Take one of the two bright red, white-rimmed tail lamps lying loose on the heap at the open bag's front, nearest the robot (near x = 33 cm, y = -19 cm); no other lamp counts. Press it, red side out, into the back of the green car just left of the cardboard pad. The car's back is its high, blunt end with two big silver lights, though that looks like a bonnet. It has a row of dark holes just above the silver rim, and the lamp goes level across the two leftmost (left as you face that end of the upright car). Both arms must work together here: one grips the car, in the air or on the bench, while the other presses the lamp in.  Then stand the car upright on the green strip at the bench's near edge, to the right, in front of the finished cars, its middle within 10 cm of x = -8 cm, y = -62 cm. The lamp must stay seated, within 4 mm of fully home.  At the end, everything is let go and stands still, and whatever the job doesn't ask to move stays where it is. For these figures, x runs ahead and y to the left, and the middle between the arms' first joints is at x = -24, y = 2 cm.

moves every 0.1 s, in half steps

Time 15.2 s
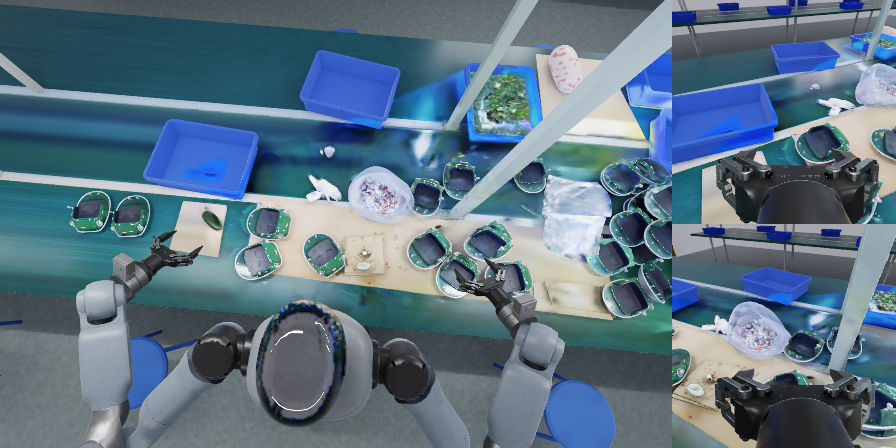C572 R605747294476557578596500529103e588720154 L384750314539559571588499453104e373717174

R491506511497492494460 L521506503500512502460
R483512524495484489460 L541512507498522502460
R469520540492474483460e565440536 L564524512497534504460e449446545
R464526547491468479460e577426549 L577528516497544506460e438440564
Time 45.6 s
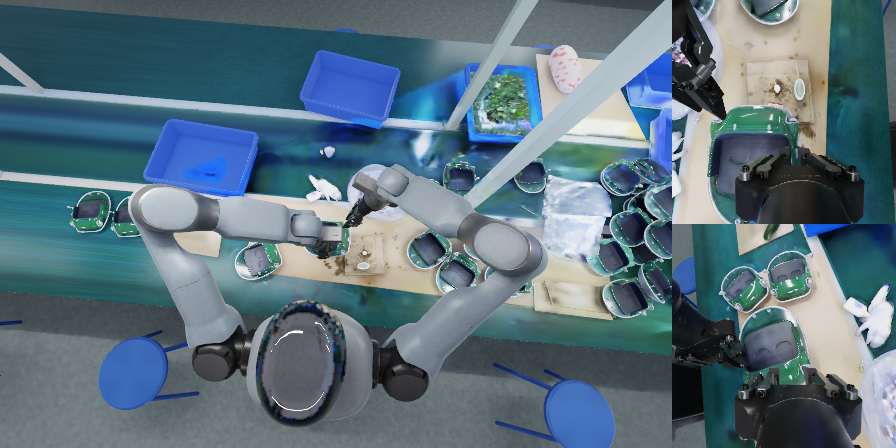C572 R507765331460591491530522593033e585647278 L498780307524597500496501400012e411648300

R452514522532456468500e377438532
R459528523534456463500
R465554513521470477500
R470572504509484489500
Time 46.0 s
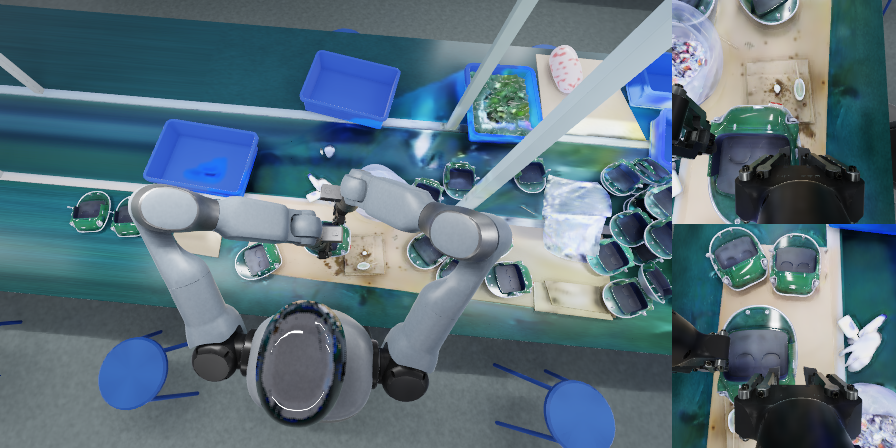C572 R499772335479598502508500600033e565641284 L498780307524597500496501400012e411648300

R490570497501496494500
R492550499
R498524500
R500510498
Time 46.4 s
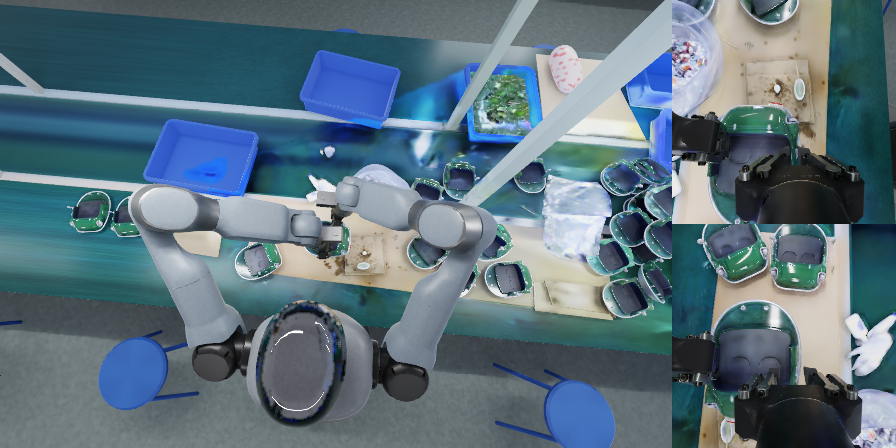C572 R497780335481598502507499600033e562645289 L498780307524597500496501400012e411648300

hold
hold
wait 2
R502506502500500500467
R500508502500500500467
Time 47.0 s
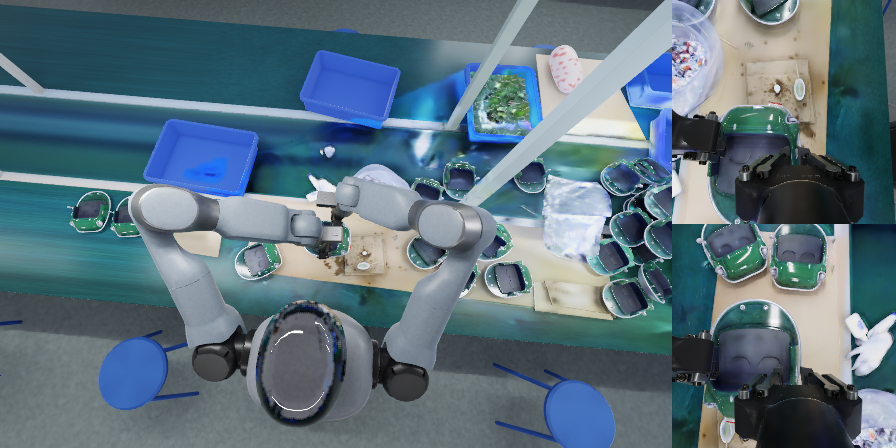C572 R497781335481598502507499600018e562645290 L498780307524597500496501400012e411648300

R500506502500500500478
R502504500498498500487
R502502500498498500487
R502502500500500500487
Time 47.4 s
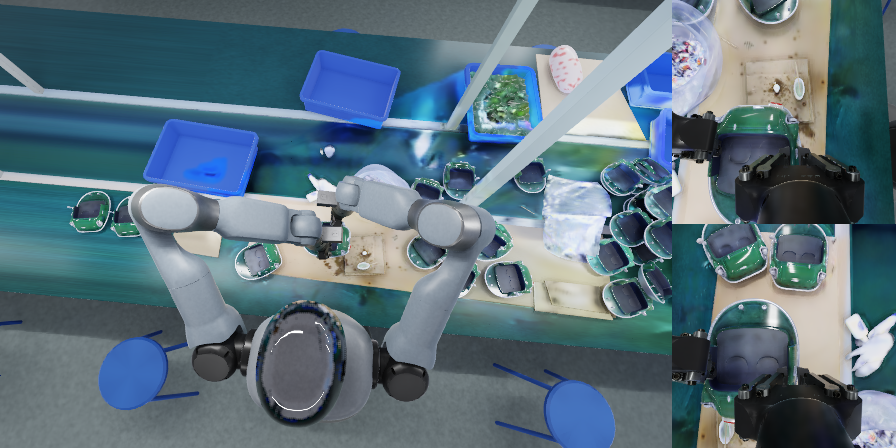C572 R497781335480598502507500600014e562646290 L498780307524597500496501400012e411648300

hold
hold
hold
hold
L502498502500500500524
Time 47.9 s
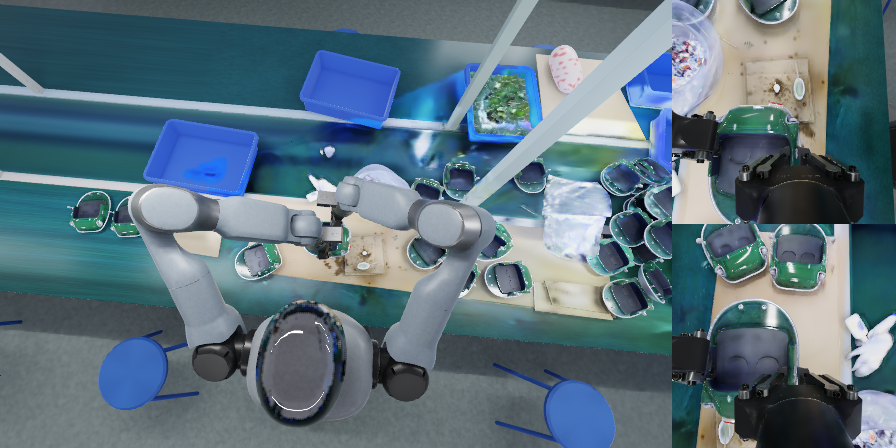C572 R497781336480598502507499600014e562646290 L498780307524597500496501400013e411647299

L500498502500500500524
L494476501500500500521e516454470
R496498502 L487456496498500500507e516434452
R525498489 L476432499
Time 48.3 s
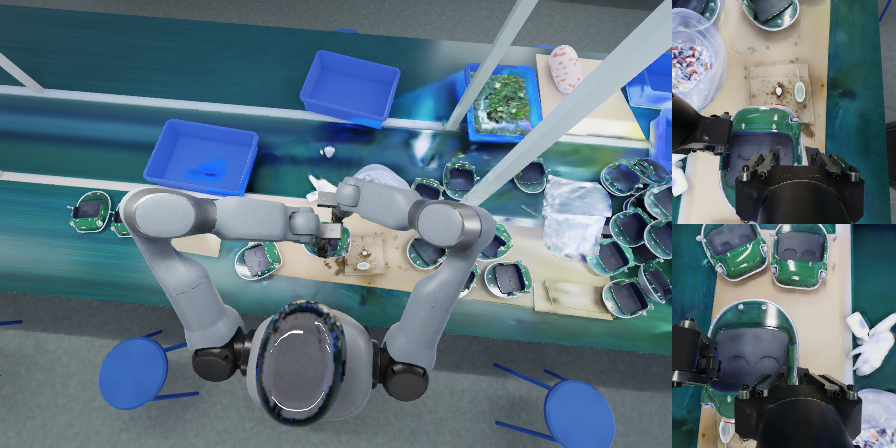C572 R499782335481598502507499600014e564646289 L497773308524597500496501400035e412640293

R551498475 L467420498
R589502456 L456424502e467440417
R606502446500502498490 L446432501e473442413
R621502436 L448454503
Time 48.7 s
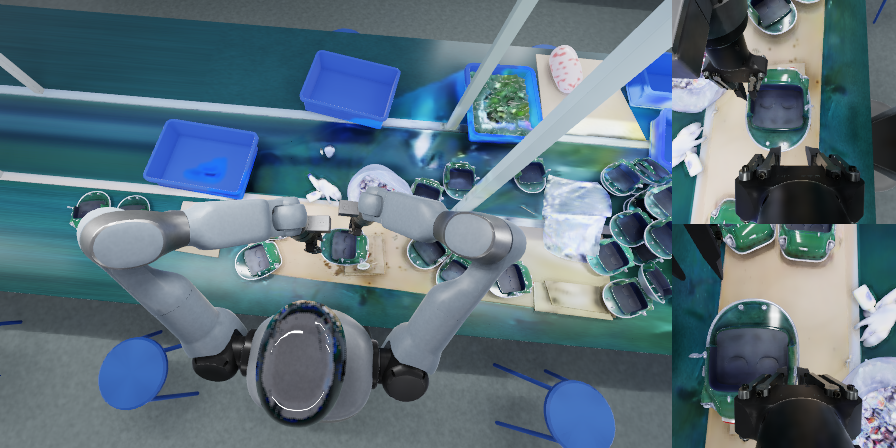C572 R517782327481598503508499600014e576643280 L489758309524597500496501400035e406629279

R621500434e591490424 L462470501
R624502432500502498490e596496415 L477490497e516470464
R622502432 L489500495e540464467
R620502432 L493504495
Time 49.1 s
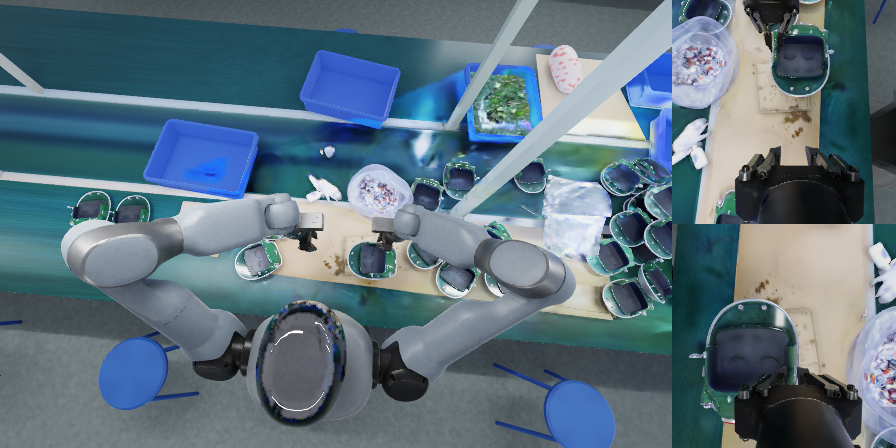C572 R540783316483598503508498600014e592642266 L486755309525597500496501400035e407625272

R623502436500504500490 L495504495
R623500436e570512388 L497504494e527484487
R621500436e564518385 L497504494e530480484
R621500440500504500490 L494502499
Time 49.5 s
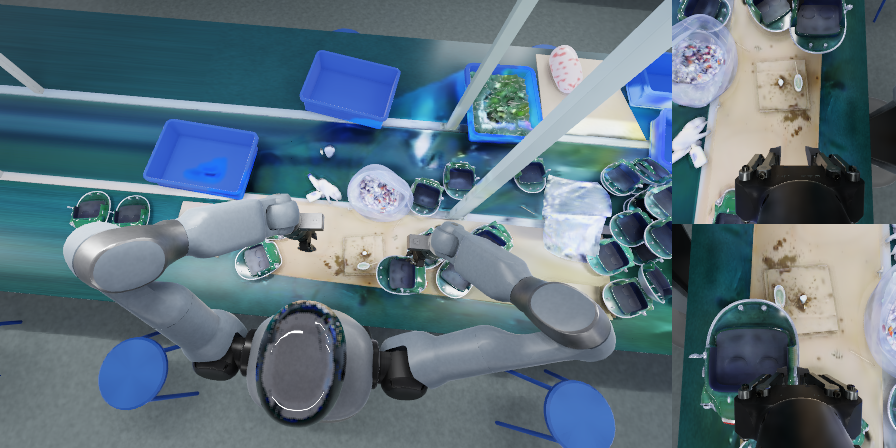C572 R569784301483599503509499600014e606643242 L485755309524597500496501400035e411622270

R624500442
R628500443
R630500443502504498490e508498420
R632500443502506498490e502496433 Le517490490
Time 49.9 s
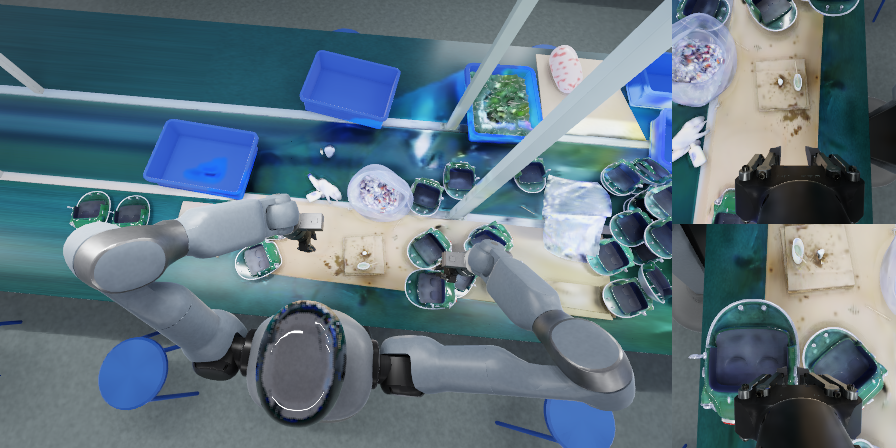C572 R594784288484599503510498599014e608643226 L485755309524597500496501400035e411622270

R630500443 Le515490490
R634500443501504496490
R638502444501504494490
R636508444
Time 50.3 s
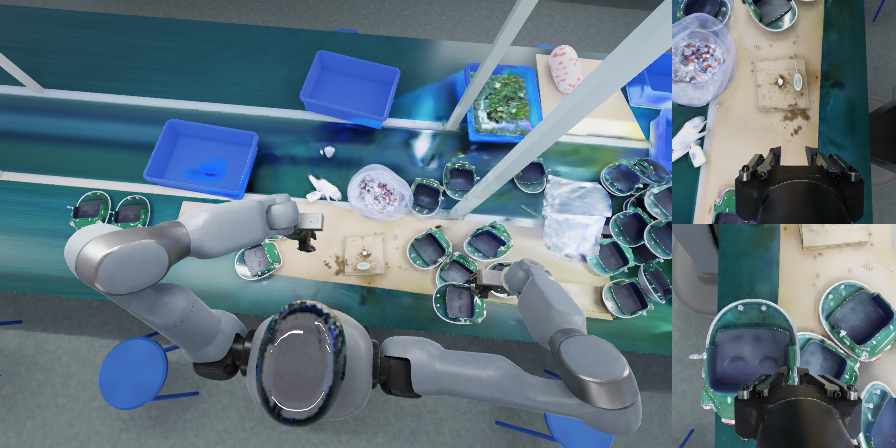C572 R616785278485599504511498599014e607642219 L485755309524597500496501400035e413621269

R638514446
R637528448
R637538452501504496490
R622562460
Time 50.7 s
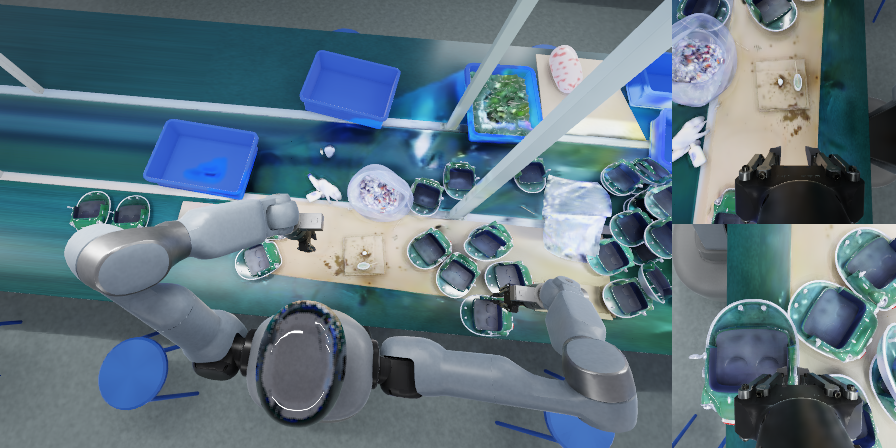C572 R644793266486599505512497599014e614651218 L485755309524597500496501400035e413621269

R609578468
R568578481
R541568491e529574490
R517548504e519552490
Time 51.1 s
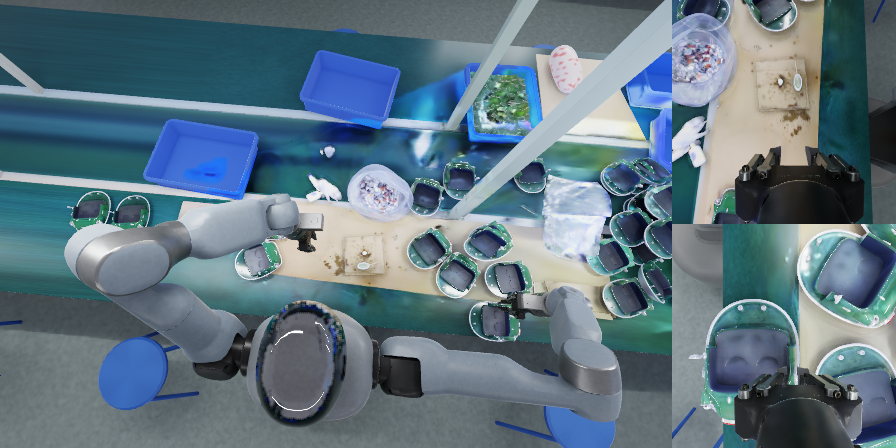C572 R656808262486599504513497599014e621666218 L485755309524597500496501400035e413621269

R506536503
R506514503
R504502501
R504498501
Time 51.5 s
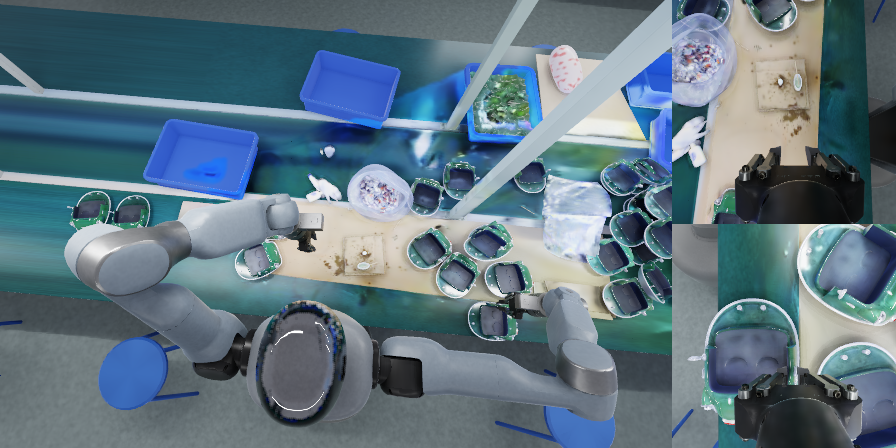C572 R656811262486599505513497599014e622670217 L485755309524597500496501400035e413621269

R504498501
hold
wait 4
R500502500500500500521
R500506500500500500521
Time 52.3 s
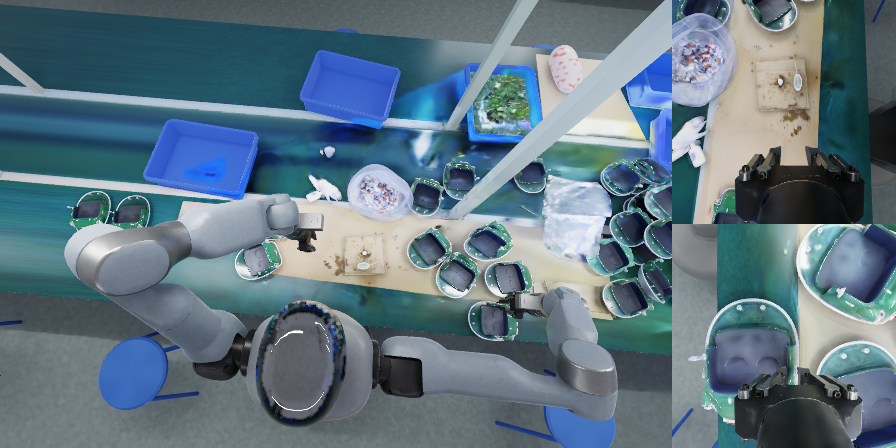C572 R657811263487599505513497599021e622669217 L485755309524597500496501400035e413621269

R502488500500500500518
R502468498498500502506
R507442495
R510430497
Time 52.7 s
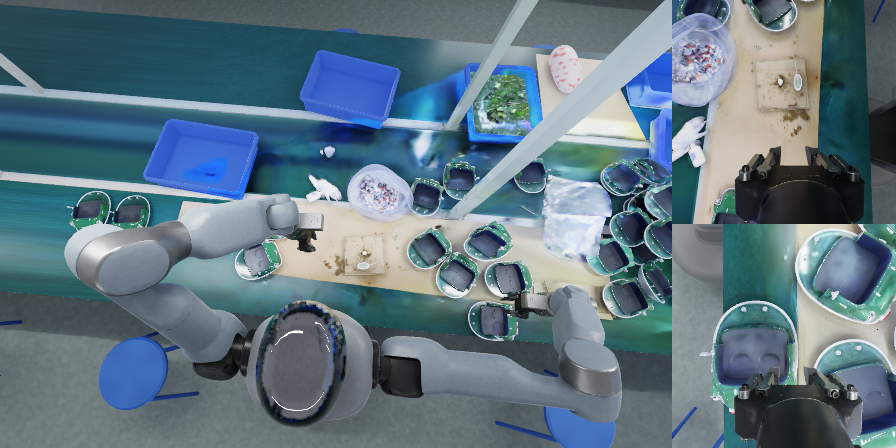C572 R657805262486599504513498599033e621666217 L485755309524597500496501400035e413621269

R524424495499500494500
R531426492499500490500
R539442491498500486500
R545458490498502484500e488478483
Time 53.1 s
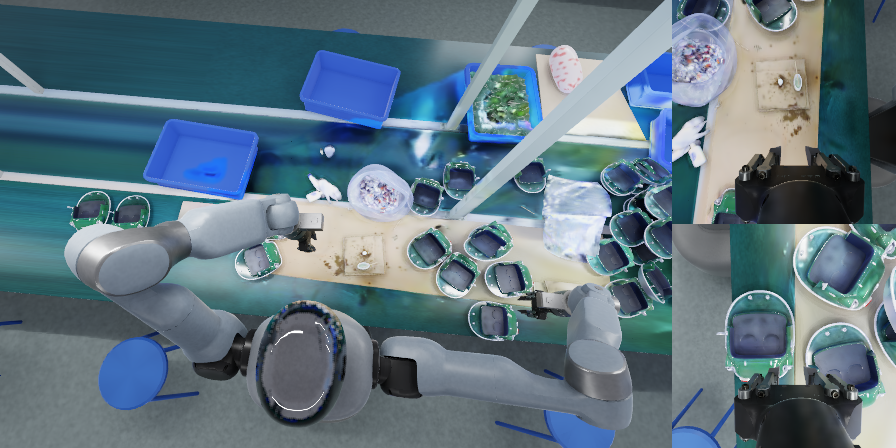C572 R665790261493600504513497599033e616655217 L485755309524597500496501400035e413621269

R533476492498502488500e493492481
R524482497501500492500
R512492496
R502498498
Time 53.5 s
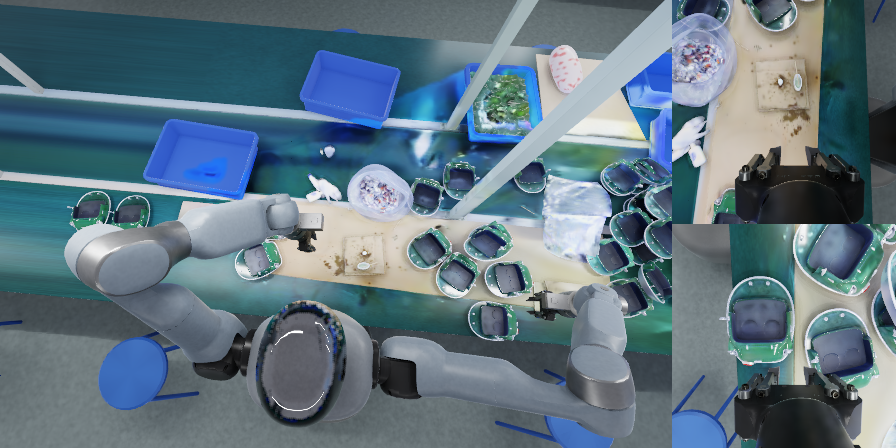C572 R670786260500600503513497599033e615654215 L485755309524597500496501400035e413621269

hold
hold
hold
hold
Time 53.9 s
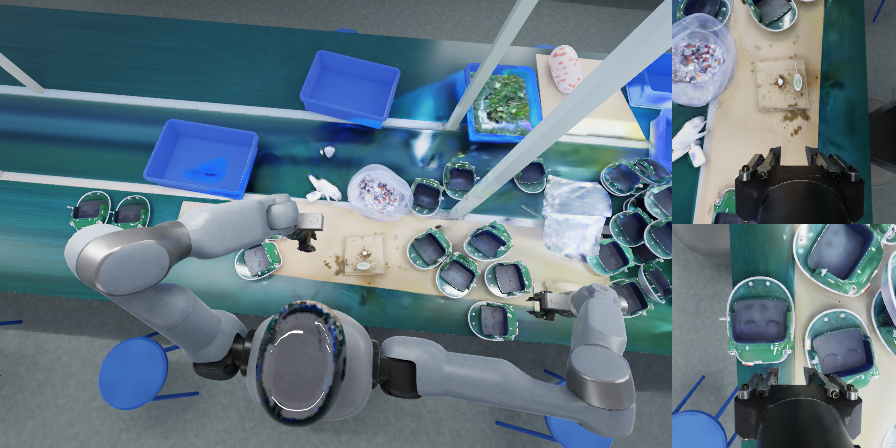C572 R670786260500600503513497599033e615654215 L485755309524597500496501400035e413621269

hold
hold
hold
hold
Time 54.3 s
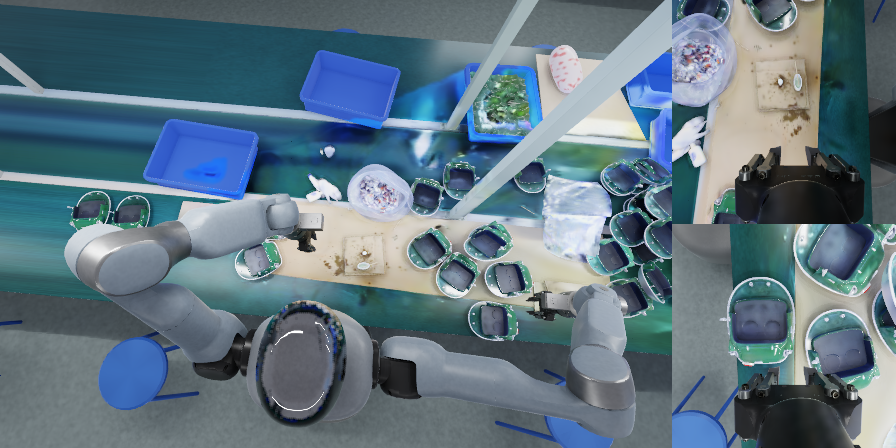C572 R670786260500600503513497599033e615654215 L485755309524597500496501400035e413621269

hold
hold
hold
hold
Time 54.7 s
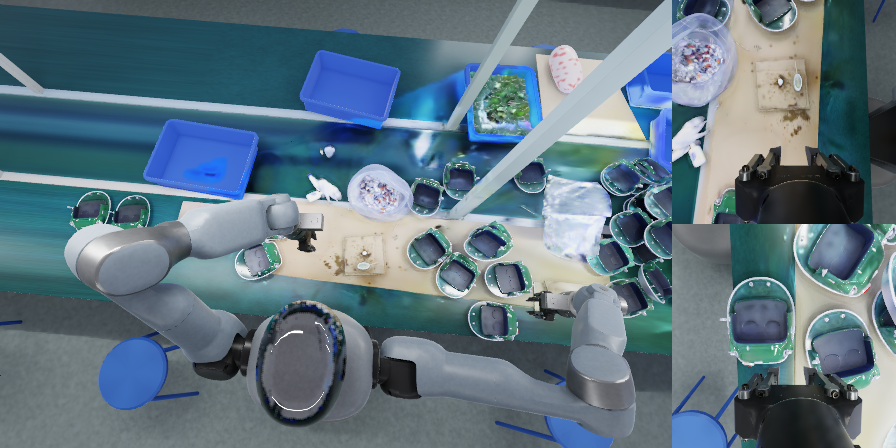C572 R670786260500600503513497599033e615654215 L485755309524597500496501400035e413621269

done
